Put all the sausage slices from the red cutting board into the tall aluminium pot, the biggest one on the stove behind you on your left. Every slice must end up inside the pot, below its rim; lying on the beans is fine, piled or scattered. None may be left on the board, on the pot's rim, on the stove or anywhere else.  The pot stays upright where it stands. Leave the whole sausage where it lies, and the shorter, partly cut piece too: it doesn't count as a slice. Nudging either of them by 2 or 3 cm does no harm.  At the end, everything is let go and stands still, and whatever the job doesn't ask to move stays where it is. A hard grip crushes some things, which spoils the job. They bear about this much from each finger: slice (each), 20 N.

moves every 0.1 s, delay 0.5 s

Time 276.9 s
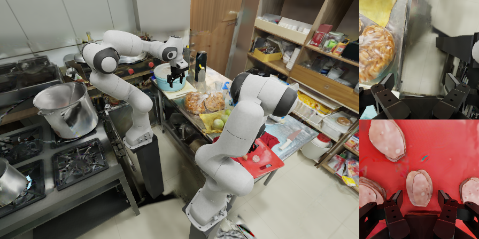C543 R613737437498600499560501420057e574585380 L495668527499600499426499433085e409581448

hold
hold
hold
hold
R500499500500500500482
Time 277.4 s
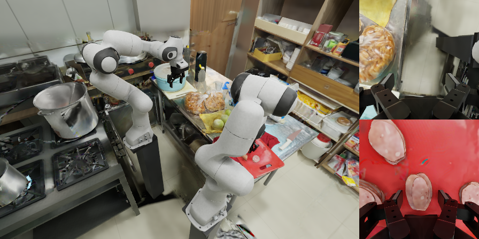C543 R615738437500600499561500421057e575586381 L495668527499600499426499433085e409581448

R500499499500500500482
R500499499500500500486
R500499499500500500495
hold
hold
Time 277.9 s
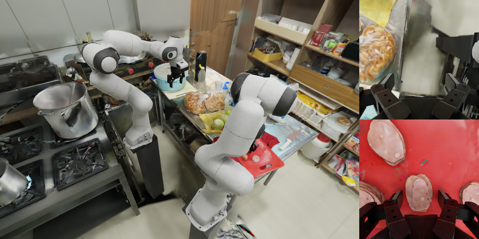C543 R615739437500600499560499420055e575586381 L495668527499600499426499433085e409581448

hold
hold
hold
hold
hold
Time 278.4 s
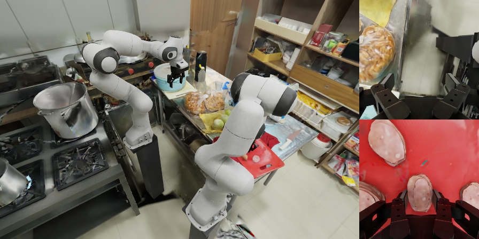C543 R615738438501600499560499420039e574586381 L495668527499600499426499433085e409581448

R499495499
R499491499
R499477500
R500464501500498500500
R505460513500489501500
R509461525500481501500
R516472541500469501500
R521483554500461502500
R521495553500461502500
R521506550499464502500
R515517534499475503500
R510524521499485503500
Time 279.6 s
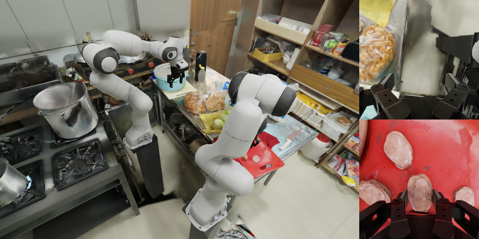C543 R617729441502600499569498427039e572583378 L495668527499600499426499433085e409581448

R506526512499491503500
R503524507499494502500
R503517507500496501500
R503511508501497500500
R504505508502497500500
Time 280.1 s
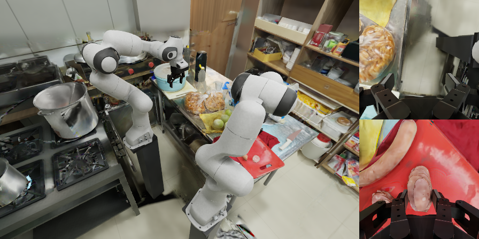C543 R623727457502600501591498459039e576587382 L495668527499600499426499433085e409581448

R504502508
R504500507
R504500506
R504500506
R503500506
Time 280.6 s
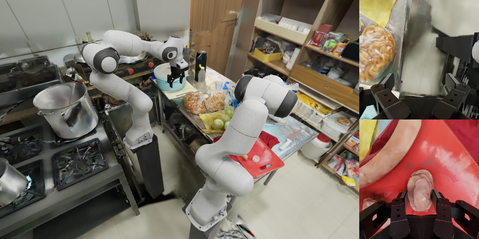C543 R623735457500600498593499463039e581592386 L495668527499600499426499433085e409581448

R503501505
R502501504
R500501502
hold
hold
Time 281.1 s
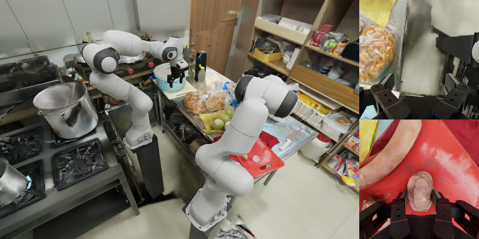C543 R624735458500600499593499464039e581592386 L495668527499600499426499433085e409581448

R498499501
hold
hold
hold
hold
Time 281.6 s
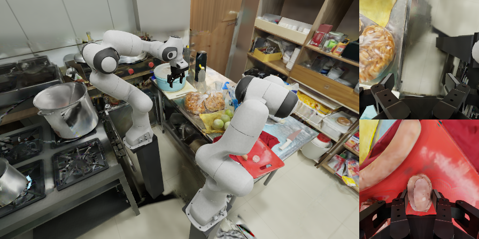C543 R625735459501600500594499465039e582592387 L495668527499600499426499433085e409581448

R500500499500501500513
R500500499500501500513
R499500500500501500509
R499500500
hold
hold
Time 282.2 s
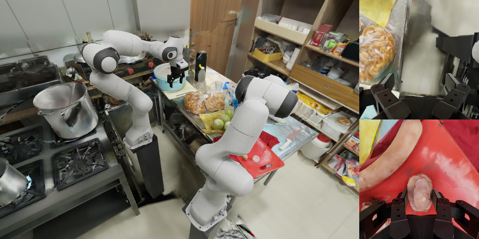C543 R624735459500600500594500466041e582592387 L495668527499600499426499433085e409581448

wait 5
R499496500
R499493500
R500483497
R500474494500502500500
R501472473499507500500
R501474452498511501500
R501482422498518501500
R501489401498523501500
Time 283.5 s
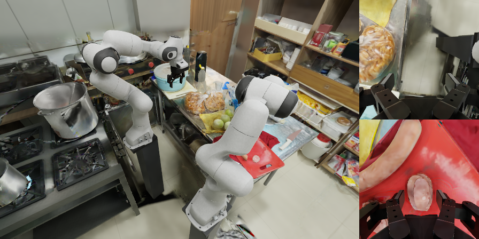C543 R625735459500600500594500465053e581592386 L495668527499600499426499433085e409581448

R500496397498524500500
R499501401499523499500
R496504427500517499500
R493506451500512499500
R492504475500506499500
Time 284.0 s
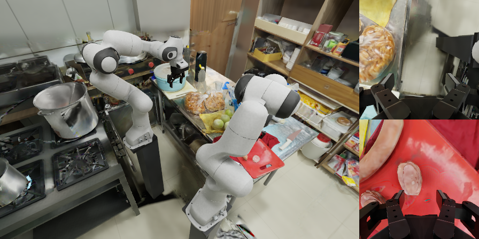C543 R627729449499600501588501453053e578587380 L495668527499600499426499433085e409581448

R493502489500503499500
R495499496
R496497497
R496497497
R496497497
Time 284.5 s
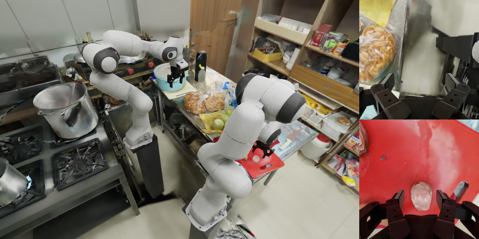C543 R629732420499600500574501433053e575582371 L495668527499600499426499433085e409581448

R496497497
R496497497
R497497497
R498497498
R500498498
hold
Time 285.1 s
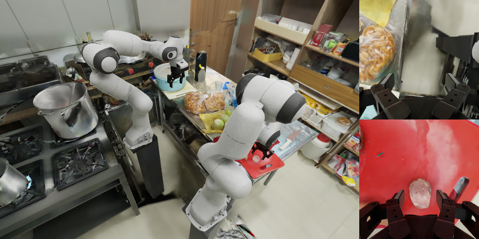C543 R628733419499600500573501431053e575582370 L495668527499600499426499433085e409581448

hold
hold
hold
hold
hold
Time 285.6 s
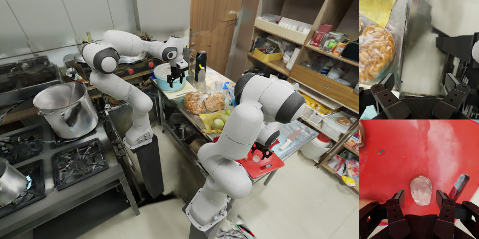C543 R627732419500600500573500431053e573581370 L495668527499600499426499433085e409581448

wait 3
R501503501
R501504501500499500500
R501510501
R501515501500498500500
R501520501
R501524501
R501521502
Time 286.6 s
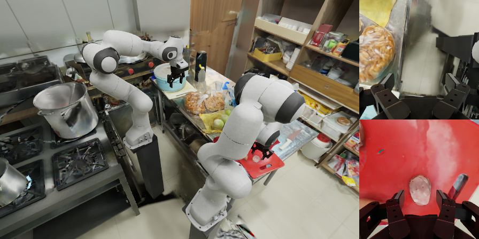C543 R627732418500600500573500432053e574581370 L495668527499600499426499433085e409581448

R501517503
R502511504
R504506504
R504504504
R505503504
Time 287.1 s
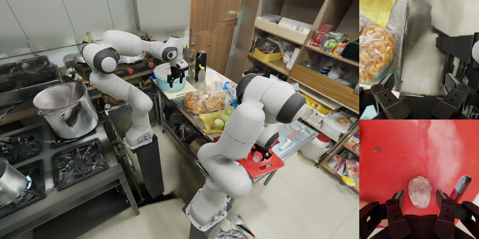C543 R627735418500600500574500433053e576583371 L495668527499600499426499433085e409581448

R504503504
R503503503
R502503502
R501502501
hold
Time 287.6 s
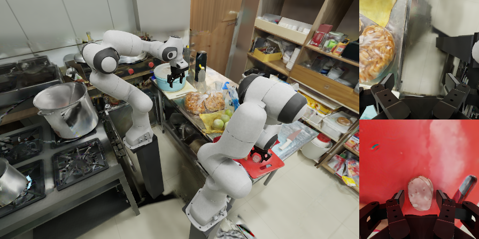C543 R627738418500600500574500433053e578584373 L495668527499600499426499433085e409581448

hold
R500499500500500500488
R500499500500500500488
R499497499500500500492
R499498496
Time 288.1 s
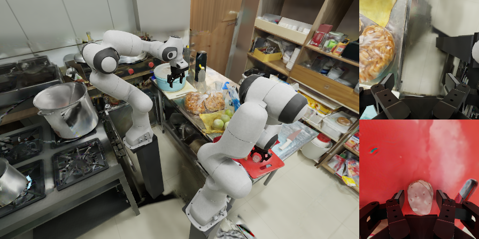C543 R628739419500600500574500433053e579585373 L495668527499600499426499433085e409581448

R499498496
R499498496
R499498496
R499498496
R499498496
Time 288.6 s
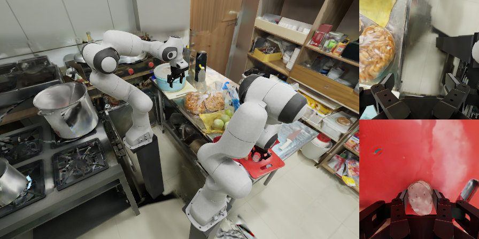C543 R628739420500600500574500433041e579585373 L495668527499600499426499433085e409581448

R499498496
R498493497
R498488498
R496474499
R495461501500498500500
R485459514500490500500
R475462526500483501500
R457474547500470501500
R444485563500460502500
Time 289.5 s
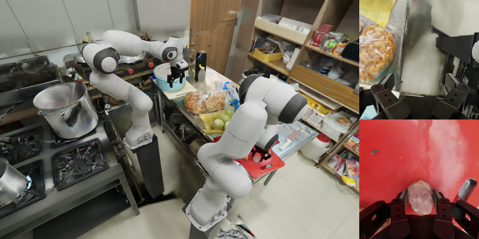C543 R629738419500600500574500432041e578584373 L495668527499600499426499433085e409581448

R437493574500453502500
R437497579500450502500
R450500568499457501500
R463504556499464502500
R481510535499476502500
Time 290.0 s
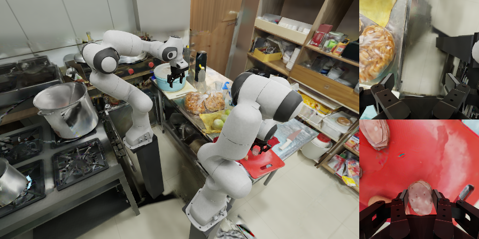C543 R623727427502600500585498447041e570580370 L495668527499600499426499433085e409581448

R493515521499485502500
R499518510498492502500
R501518507499495501500
R501515506499496501500
R501511507500497501500
